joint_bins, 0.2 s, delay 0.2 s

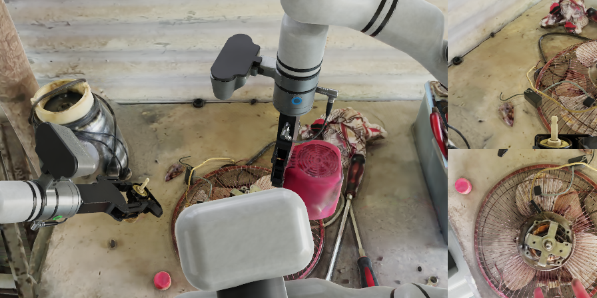R joints 90 68 -120 -78 -78 -109 185, 317 -108 214, -1 0 -100, 88 -47 0, 59. L joints -13 -86 84 113 102 76 -144, 367 145 114, 44 -59 -68, -86 -50 -12, 44. Camera -149 60 812, 65 -10 -75, -15 -99 0

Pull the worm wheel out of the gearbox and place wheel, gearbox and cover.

128 128 128 129 128 128 128 79 158 111 123 135 120 112 147 0
